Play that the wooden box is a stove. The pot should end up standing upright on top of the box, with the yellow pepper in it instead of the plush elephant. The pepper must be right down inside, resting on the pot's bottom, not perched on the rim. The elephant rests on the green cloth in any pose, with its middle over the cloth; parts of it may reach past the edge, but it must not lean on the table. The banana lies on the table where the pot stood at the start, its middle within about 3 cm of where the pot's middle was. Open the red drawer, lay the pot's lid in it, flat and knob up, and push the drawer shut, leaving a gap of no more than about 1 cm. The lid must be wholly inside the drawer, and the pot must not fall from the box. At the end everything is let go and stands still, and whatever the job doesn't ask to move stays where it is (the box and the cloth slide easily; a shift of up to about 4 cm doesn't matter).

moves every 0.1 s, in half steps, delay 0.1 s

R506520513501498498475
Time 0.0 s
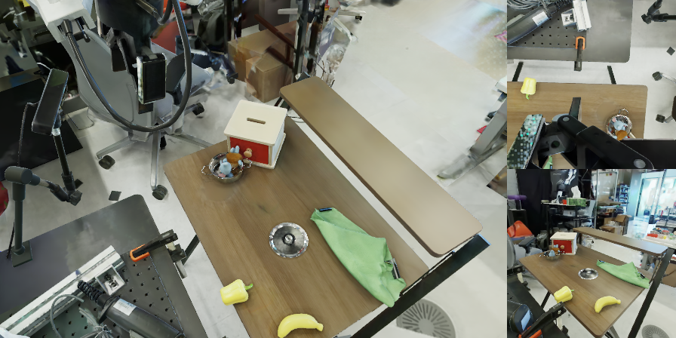C551 R455582350474597502446484583088e385508268

R512540526501494496475
R522578548502490493479
R530594560503486491488
R536608565505486488500
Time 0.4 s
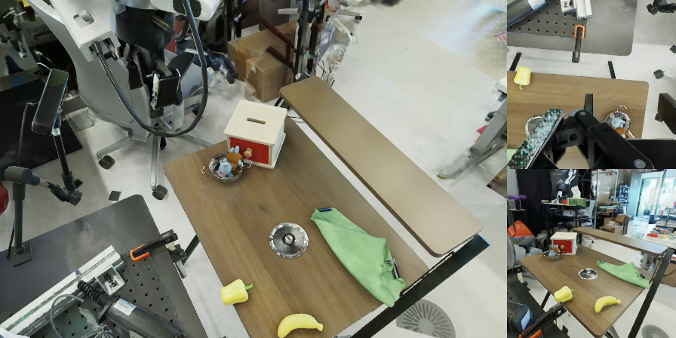C551 R458593357478597502441485579065e389508272

R534606565505486488500
R534606567505484490500
R535606569505484490500
R537606568505486488500
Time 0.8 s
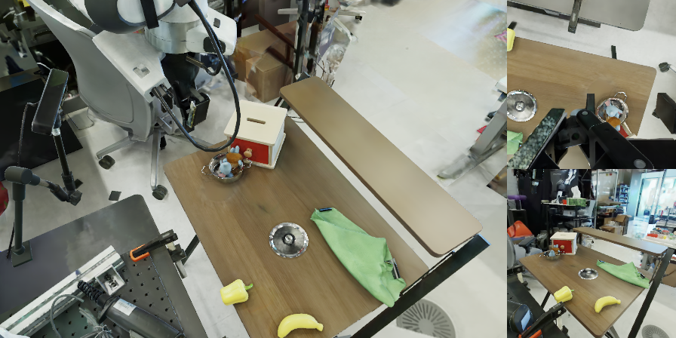C551 R464616371485599503431487571064e401509283

R535606569505486488500
R533606569505484488500
R537606570505484488500
R537606570503486489500
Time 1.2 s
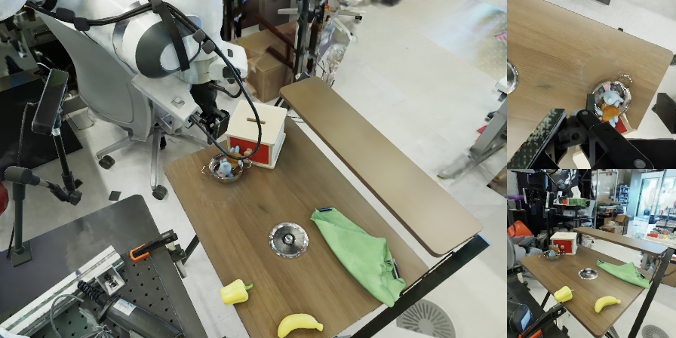C551 R471640385493600505422491562064e416516297

R536604571503486489500
R537606570505486488500
R537606568505486488500
R536598565503486491500
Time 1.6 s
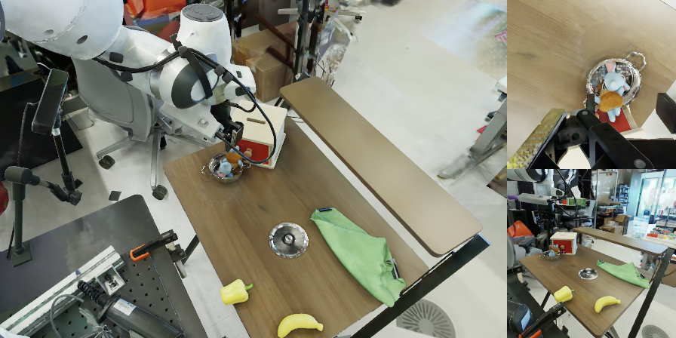C551 R478663399500600508415496553064e429529312

R535590563503486491500
R528562546504490493500
R519544530502494493500
R510516514
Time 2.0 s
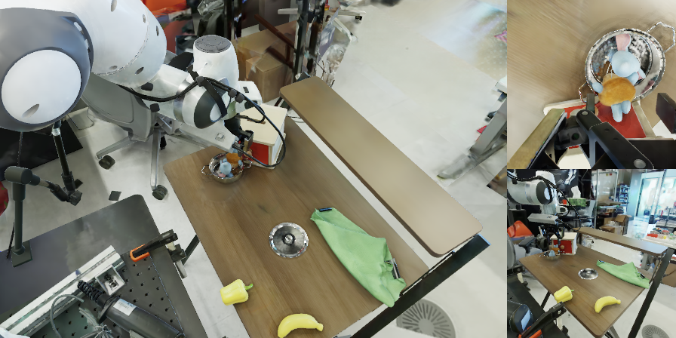C551 R483681410505599511411499545064e436543323

R506502505
R502496499
R501496498
hold
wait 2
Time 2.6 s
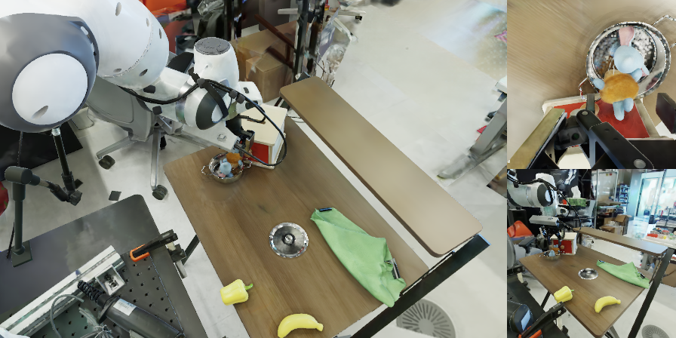C551 R484682411506599511410500544064e436545324

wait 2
R500508500
R500514500500502500500
R501520502
R502520506502502499500
R502518506
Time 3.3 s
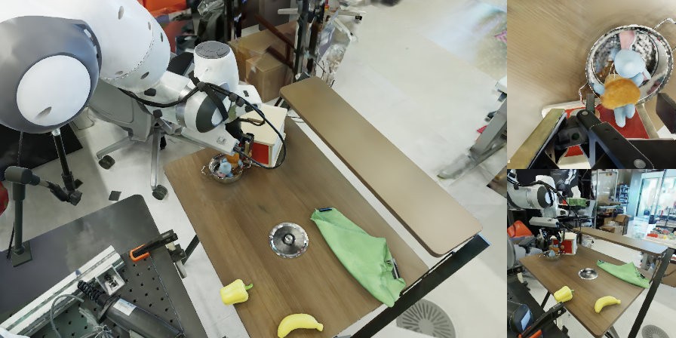C551 R484684411506599510411500545064e436546325

R504518505
R504518505
R504518505
R502518506
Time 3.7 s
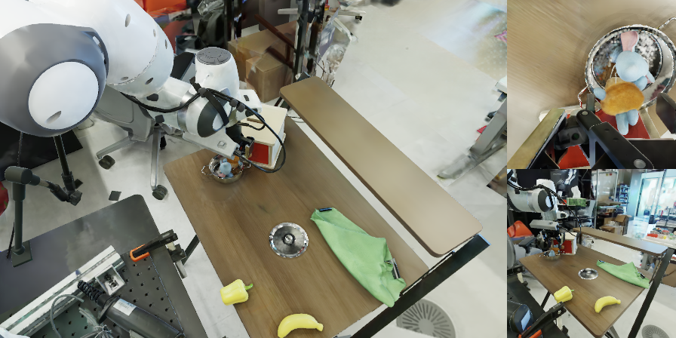C551 R484688411506599511411500546064e437549326

R504518505
R504518505
R504518505
R502512506500500500460
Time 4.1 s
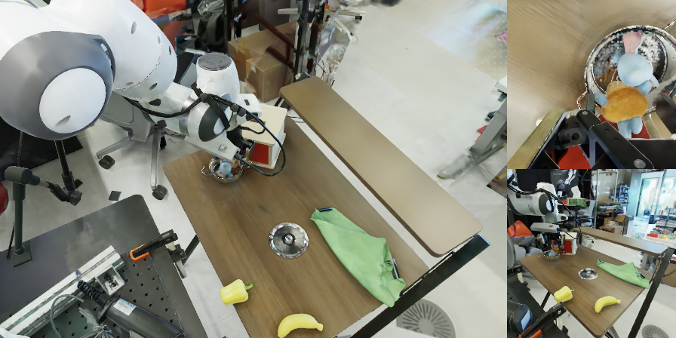C551 R484691412506599511411500546064e437551328

R502506506500500500460
R503500503500500500460
R502500501500500500460
R500502500500500500460
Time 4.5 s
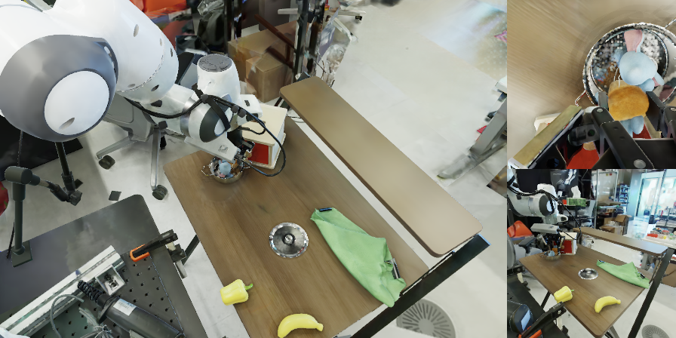C551 R484692412506599511411500546037e438552328

R500502500500500500467
R500502500500500500476
R499504498500500500485
R499504498500500500487
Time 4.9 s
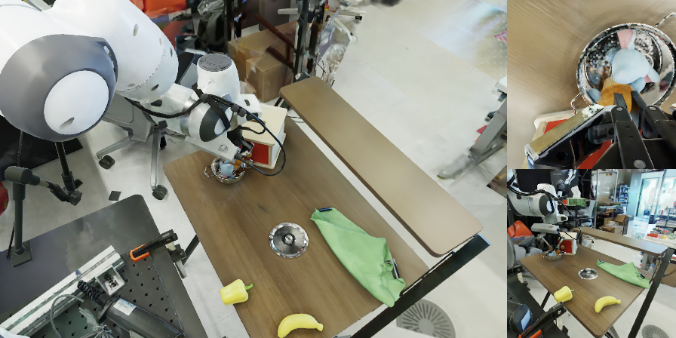C551 R484691413506599511411500546012e438552328

R499504498500500500487
R499504498500500500487
R499504498
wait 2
R499484496
R498464492
R497442488500500500489
R497432488
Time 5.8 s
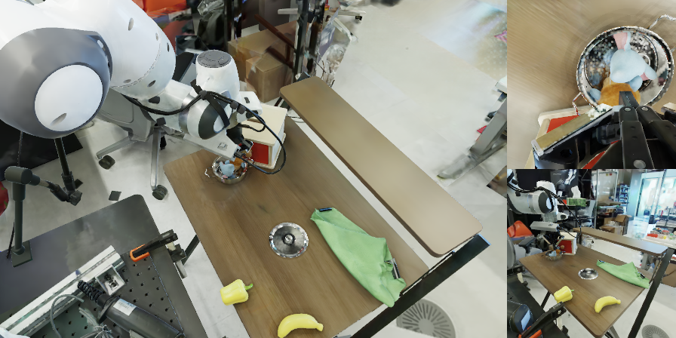C551 R484687411506599511411501546000e437549327

R493444492
R494456493
R500500500
R500500500
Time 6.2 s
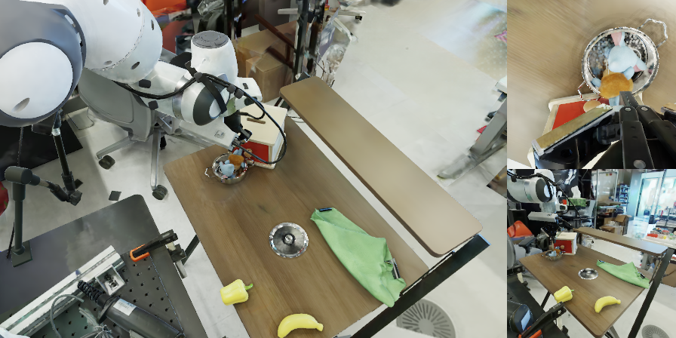C551 R484677410506599510411501546000e434542323

hold
R501486504
R496492501
hold
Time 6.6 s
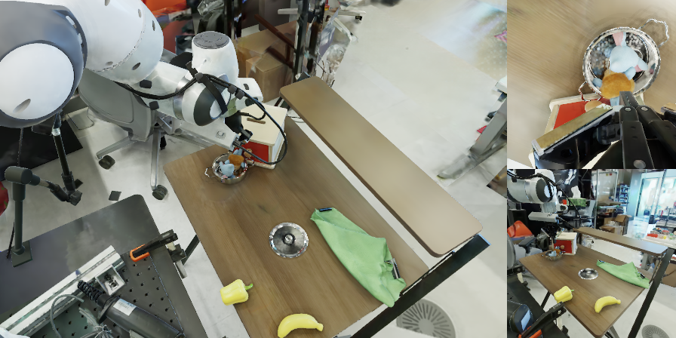C551 R484678410506599510411501546000e435542322

hold
hold
hold
hold
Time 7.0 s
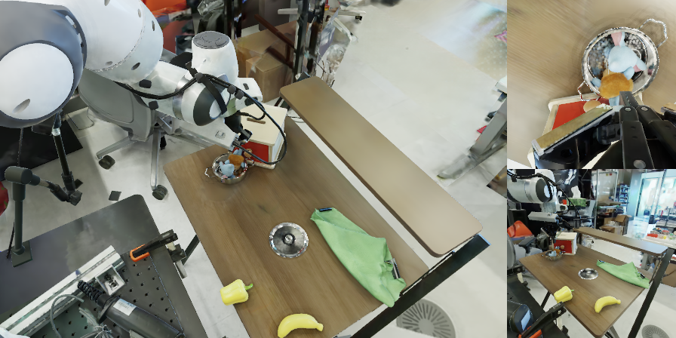C551 R484677410506599511411500546000e435542322

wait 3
R493510492492480500540
R485520484487458504540
R485528484483454507540
R492530486485454506535
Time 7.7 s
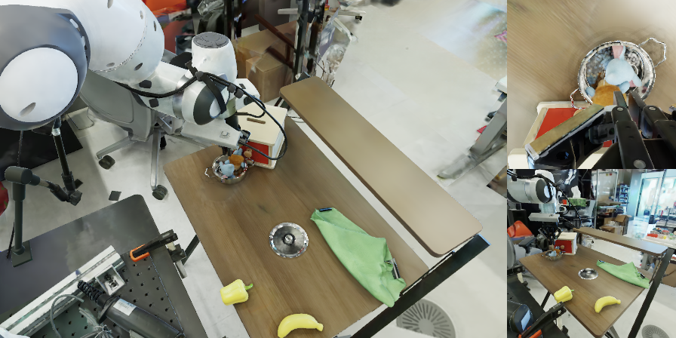C551 R481680407502600505404501526016e436543323

R495536491490476503526
R496542499498496501518
R502528501499500498509
R505510503
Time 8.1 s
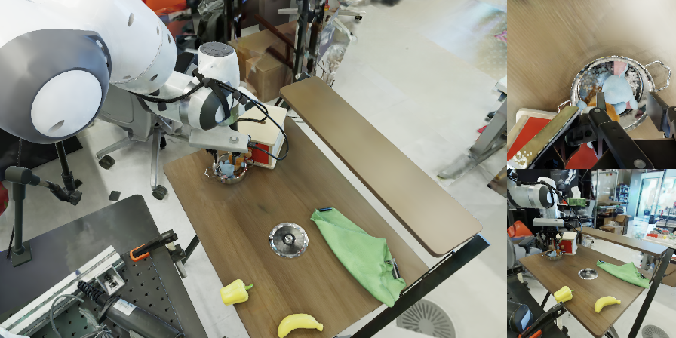C551 R480687405499600500401499511046e439547324

R505494503
hold
hold
hold
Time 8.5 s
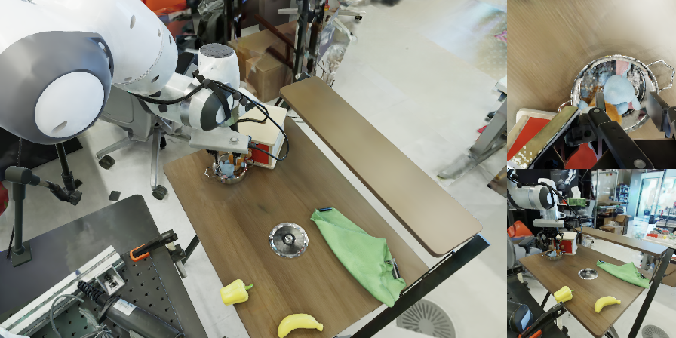C551 R480687405500600500401500511047e439548324

hold
hold
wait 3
R500508500
R500514500
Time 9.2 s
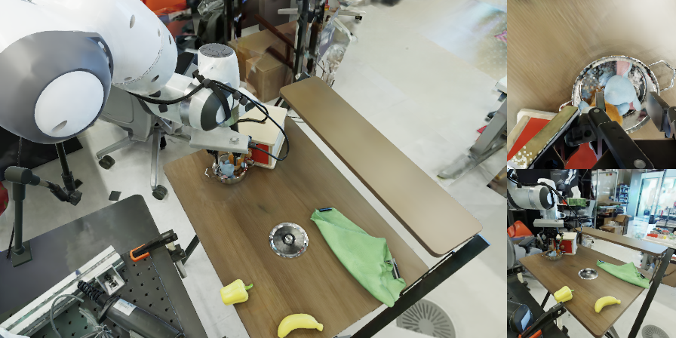C551 R480687405500600500401500511047e439548324

R500518500
R502516501
R502514501
R501516502
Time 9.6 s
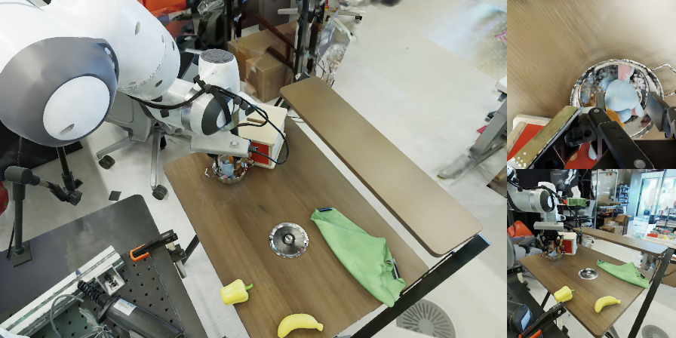C551 R480691405500600499401500511047e439550325

R501516502
R501516502
R502516501
R501516502
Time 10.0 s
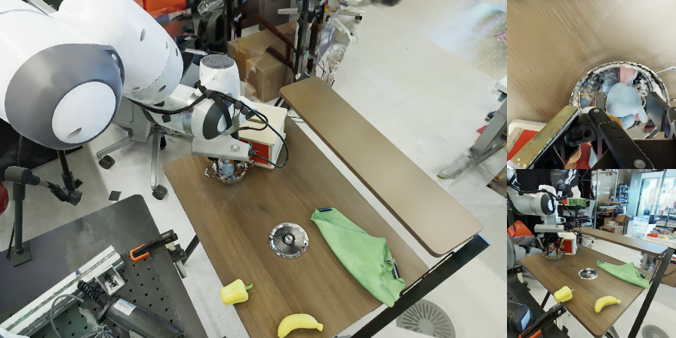C551 R480694405500600499401500511047e440552326

R501516502
R501516502
R501508502500500500460
R501502502502500499460
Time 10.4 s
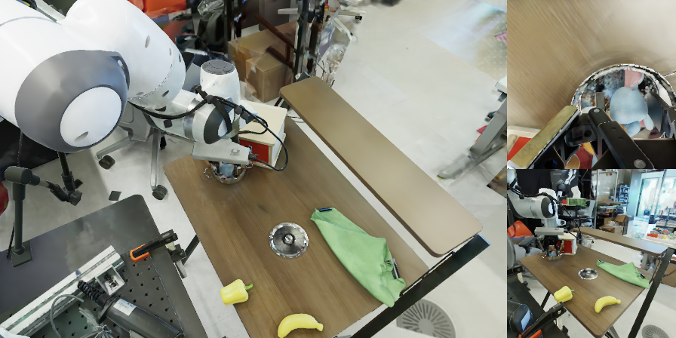C551 R480697405500600499401500511045e440554327

R501498502502500499460
R500498500500500500465
R500498500500500500473
R500498500500500500473
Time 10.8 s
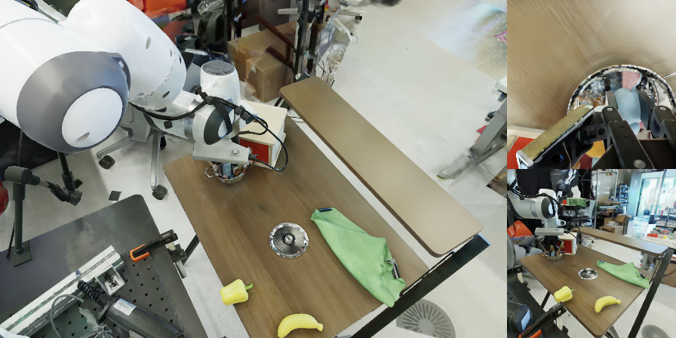C551 R480698405500600500401500511027e440554327

R500500500500500500473
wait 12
R499476496
R498452492
R493426477
R488422466
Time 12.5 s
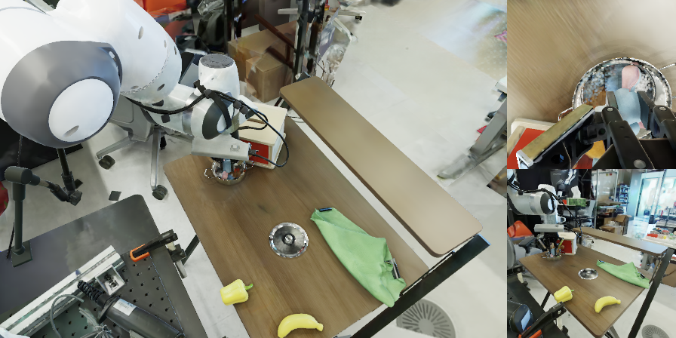C551 R480691404501600500401501511027e439550325

R510434449
R532446440
R570472427
R590488423
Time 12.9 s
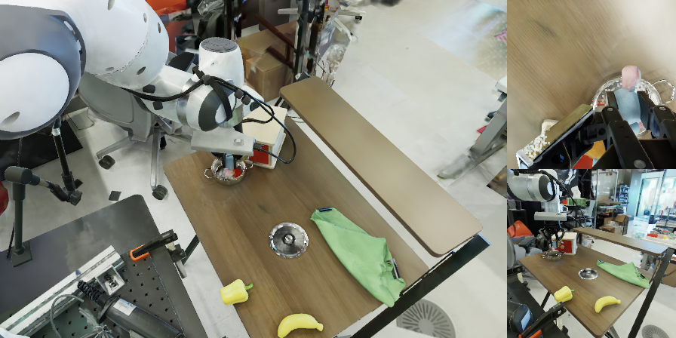C551 R486678394501600499401501512027e438539316

R603500426
R602502430
R600502435
R603502432
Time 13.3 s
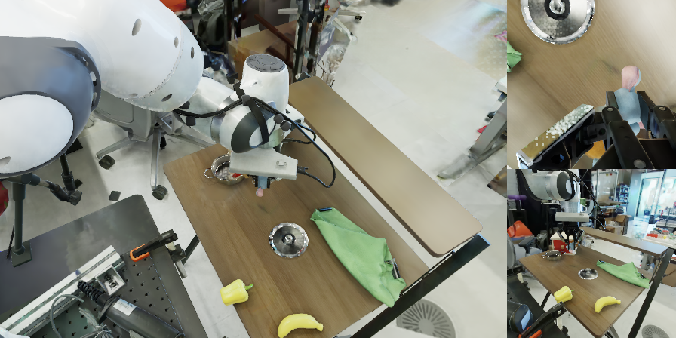C551 R507677377501600499401501512026e445539308

R604502430
R604502430
R603502432
R604502434
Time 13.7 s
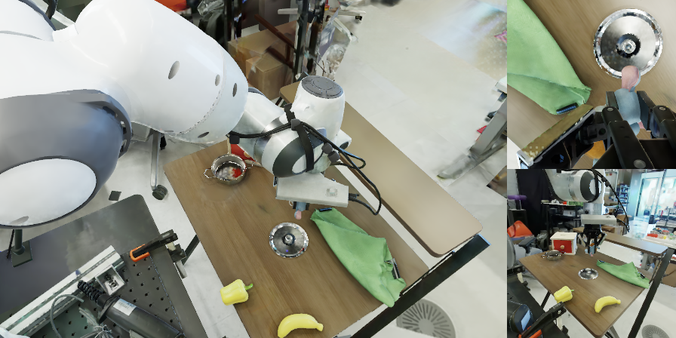C551 R530677361501600499401501512026e453544302

R600506435
R595512439
R567526459
R541536477
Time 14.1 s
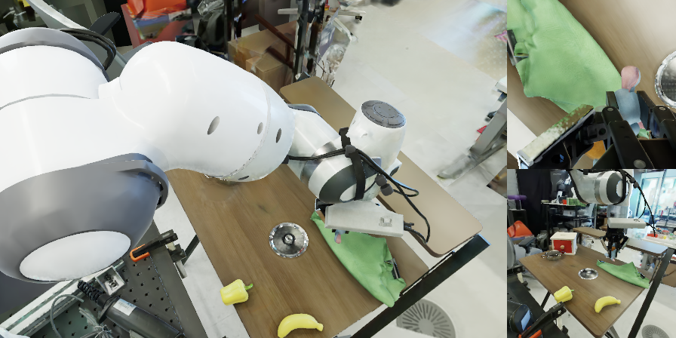C551 R550678347500600499401501512026e460553297

R513546496
R506546500
R502538501
R502532501
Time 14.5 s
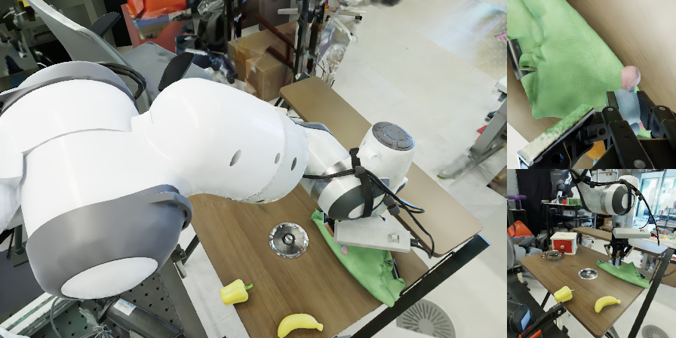C551 R553687345500600500401500512026e464560297

R504514499
R504504499
R502498501500500500523
R500500500500500500523
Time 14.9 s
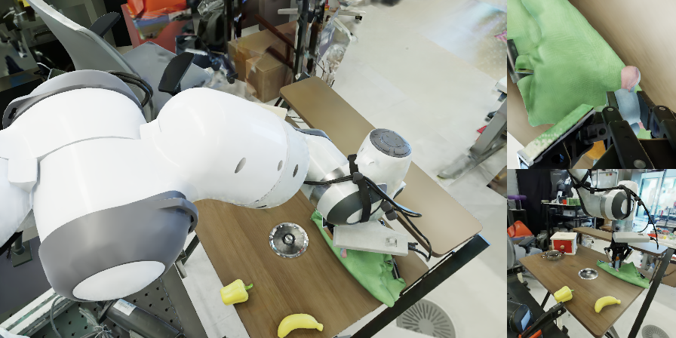C551 R554690345500600500401500512026e465563297

R500502500500500500523
R499502498500500500516
R500502500500500500508
hold
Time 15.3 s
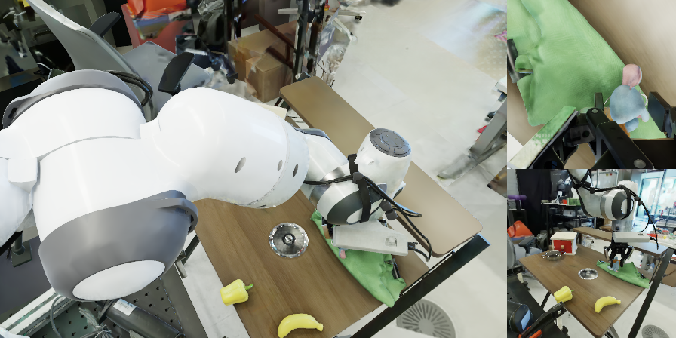C551 R554690345500600500401500512049e464562298

hold
hold
R500474500
R500448500
R477422515
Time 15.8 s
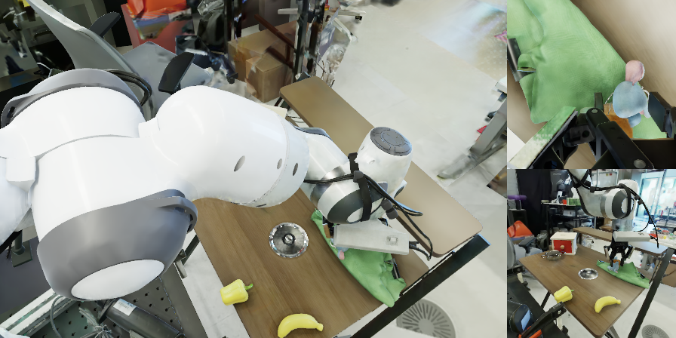C551 R554688345501600500401501512050e464561298

R455420532
R423450563501516502480
R404478578500532500480
R393500588500532500483
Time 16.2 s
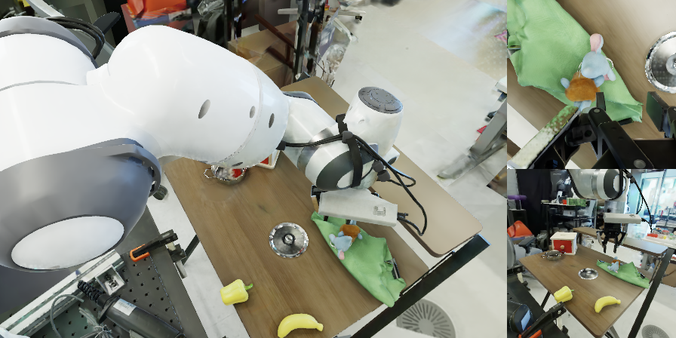C551 R543674355500600500402500520042e457549299

R396500585499528498492
R399498582500528500500
R400498584500528500500
R398500584500526500500
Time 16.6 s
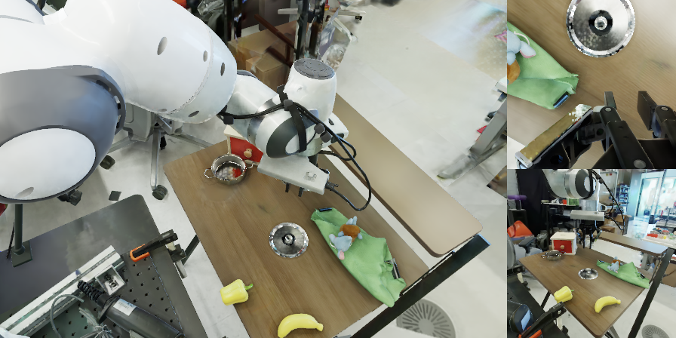C551 R524674372500600500408500539029e449543307

R398498584499528498500
R403504581499532498500
R406510578500536500500
R432542558500520500500
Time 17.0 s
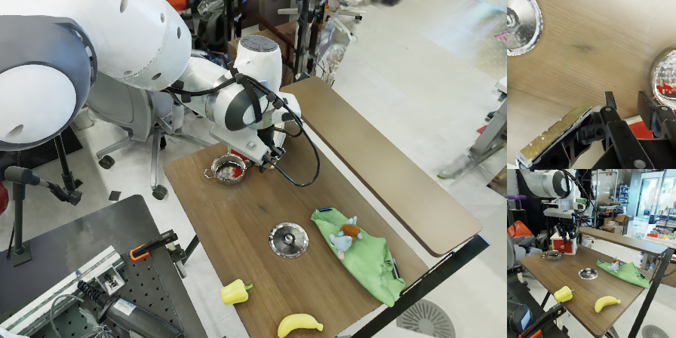C551 R499675393500600500421500561029e440542317

R454568541
R484574517
R500556506
R504518499
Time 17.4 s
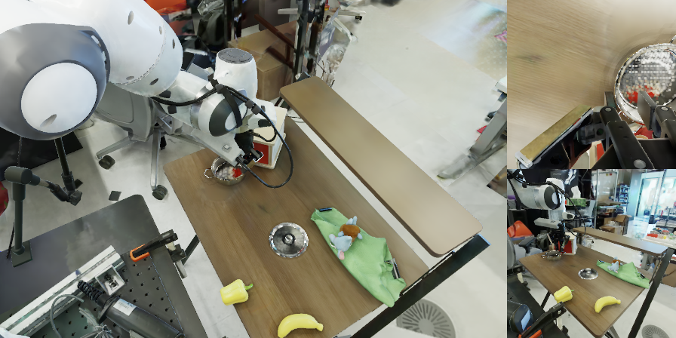C551 R490687400500600500424500565029e438548325

hold
R498496501
hold
hold
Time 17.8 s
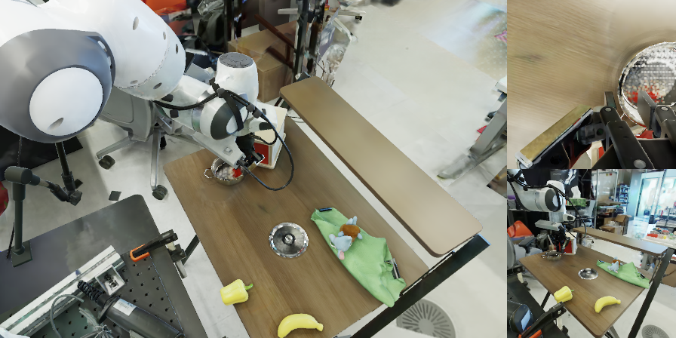C551 R490689400500600500424500565029e439549325

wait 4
R499506496
R496512495
R498518494
R499520498
R502522499
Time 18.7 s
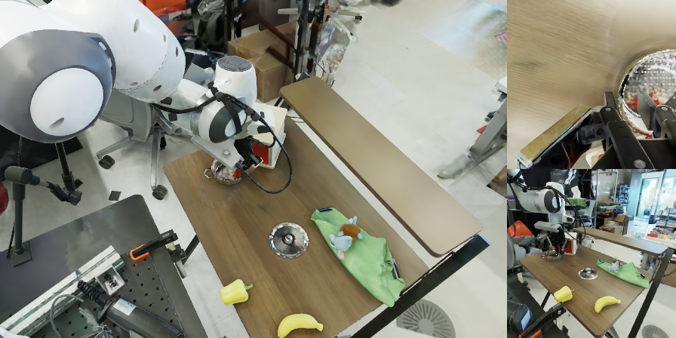C551 R489691399500600499424500565029e439550326

R502520501
R503520503
R503520503
R503512503500500500470
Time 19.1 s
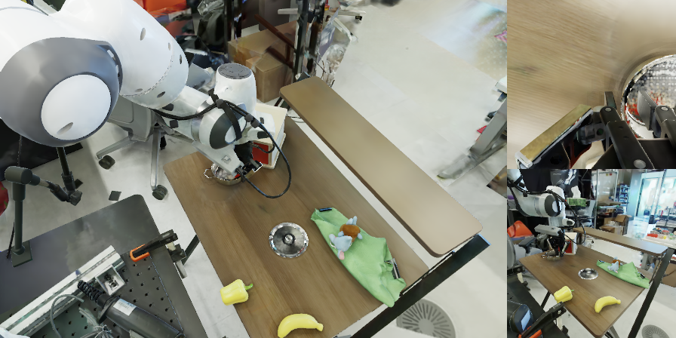C551 R489695399500600500424500565029e440552326

R505504503500500500470
R502500501500500500473
R502502499500500500483
R500502500500500500490
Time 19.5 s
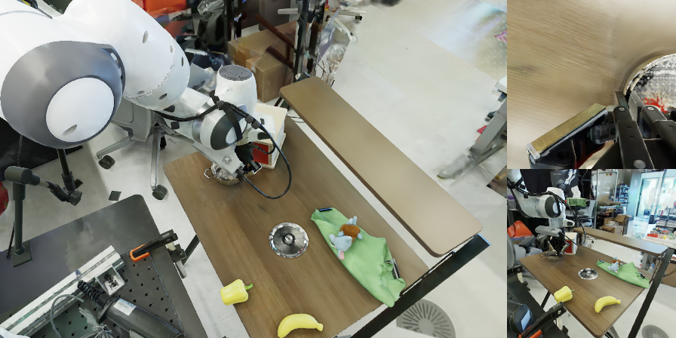C551 R490696399500600499424500565009e440553327

R500502500500500500491
R500502500500500500491
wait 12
R494500479
R488496458
R483480442
R485464448
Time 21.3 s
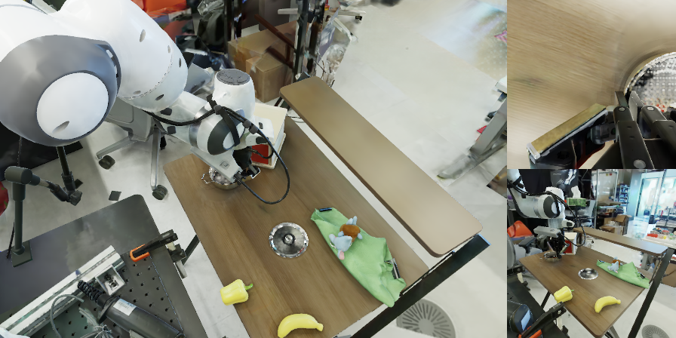C551 R488696394500600499424500565009e439550325

R493422477
R496390495
R497370503
R496372499
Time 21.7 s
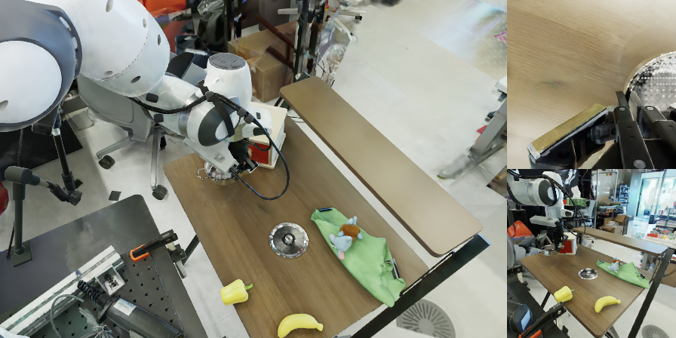C551 R487679390501600499424501565009e435538318

R513404521
R526430545
R548470584
R562490605
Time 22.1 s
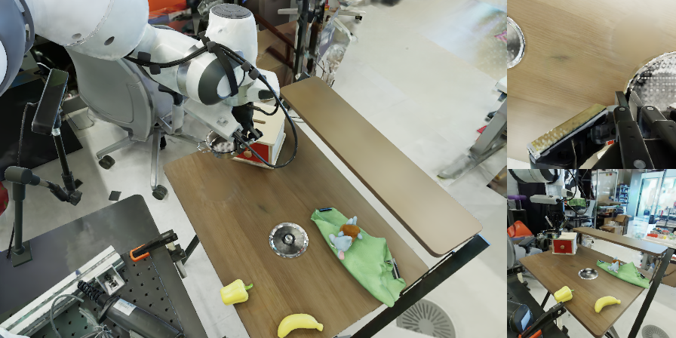C551 R491661396501600500424501565009e432534315

R569502615
R571498613
R561496593
R549500575
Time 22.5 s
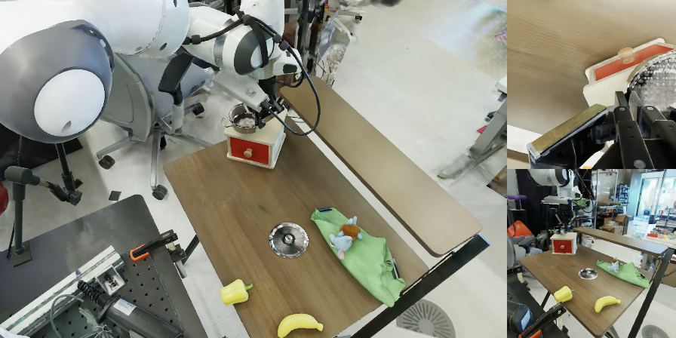C551 R503662416500600500424500565009e439550326

R529514541
R513520517
R504520501
R504518501
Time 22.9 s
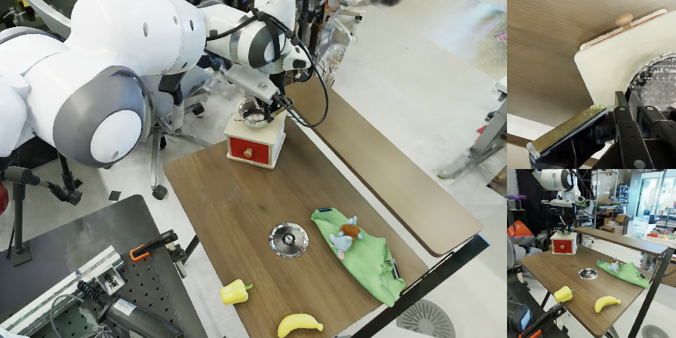C551 R509666426500600499424500565009e442568333

R504508501
hold
R502500499500500500519
R502498499500500500519
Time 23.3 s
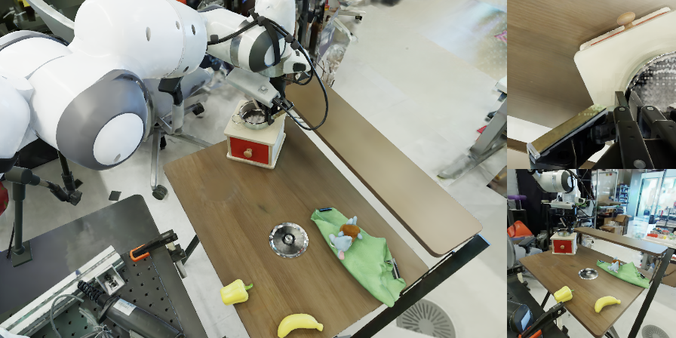C551 R510668426500600499424500565009e442569333

R502498499500500500519
R502494501502500499510
R500496500
hold
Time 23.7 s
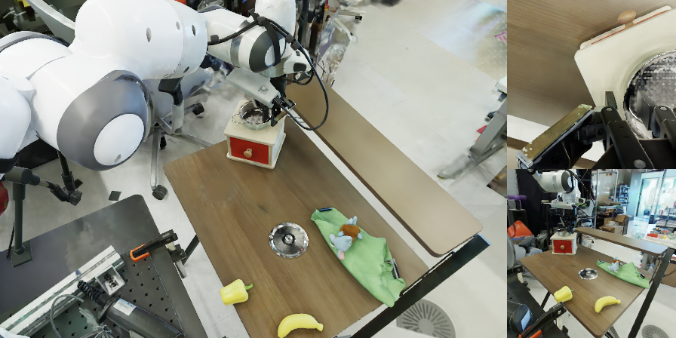C551 R510668426500600500424500565028e442569333

hold
hold
hold
hold
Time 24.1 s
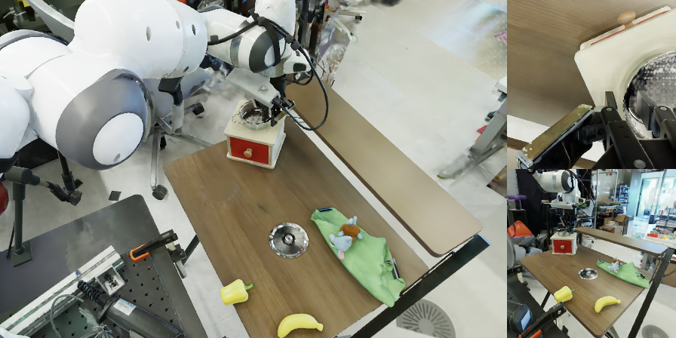C551 R510668426500600500424500565028e442569333

hold
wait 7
R501476496
R500452492
R491454457498506501500
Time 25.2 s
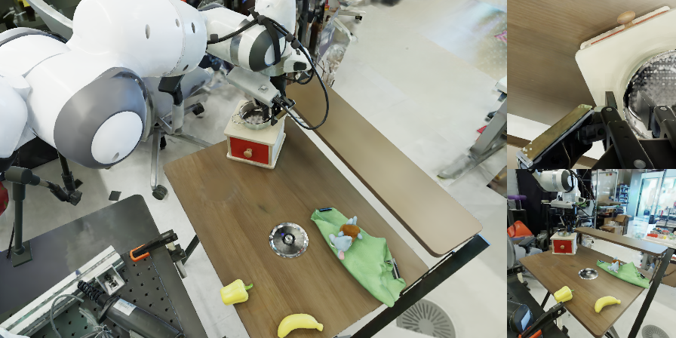C551 R510665426500600500424500565028e442566332

R482474426498510501500
R478510390499516498537
R475526374502522499537
R470536365502524499534
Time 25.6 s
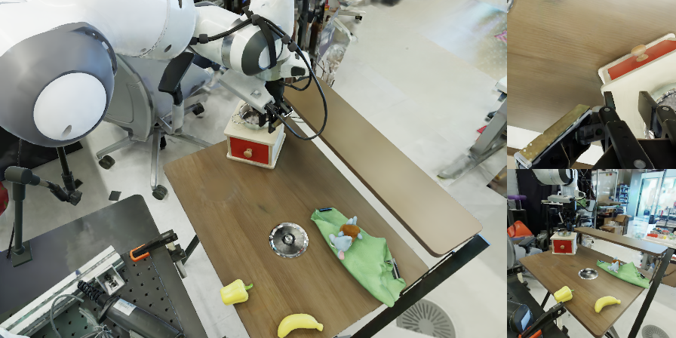C551 R507661409500600499430500572035e439548323

R474534368502522499526
R472530371499520498517
R475530372499520498508
R475530372500522500500
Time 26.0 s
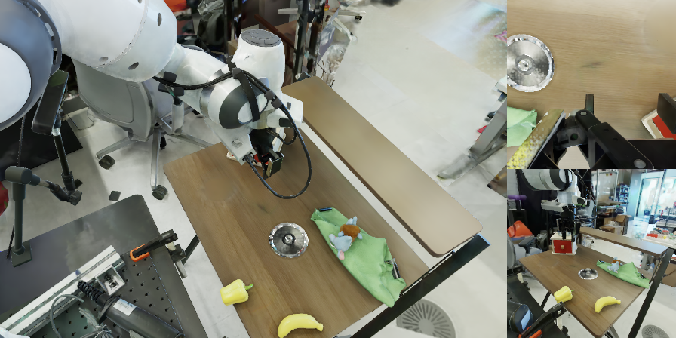C551 R501669381500600499443501582066e436534312

R476530369502522499500
R476530369501520498500
R475530372501520498500
R475530374500522500500
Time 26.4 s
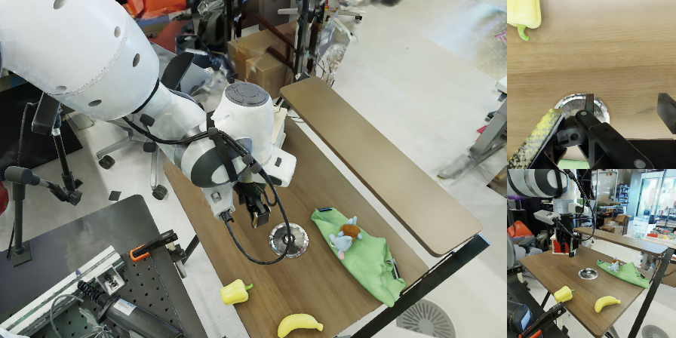C551 R496675352500600499457501590065e433526303

R479530373500522500500
R479530381500520500500
R481532393501520498500
R488532431501512498500
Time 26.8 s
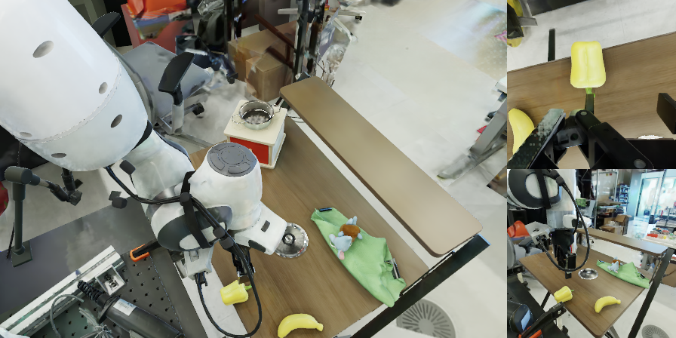C551 R491681329499600499471501596065e433524297

R494534460
R502522491
R504508501
R505498503
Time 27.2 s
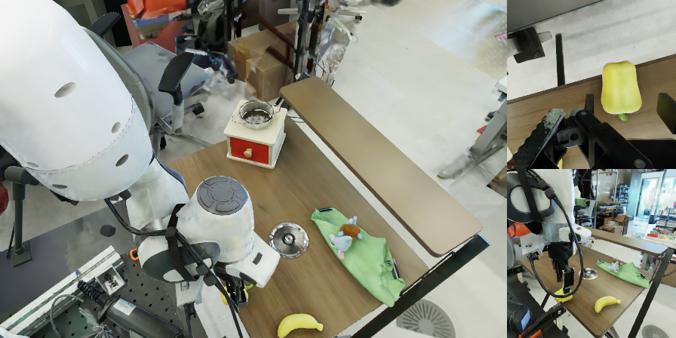C551 R489688318500600500476501597065e437526295

hold
hold
hold
hold
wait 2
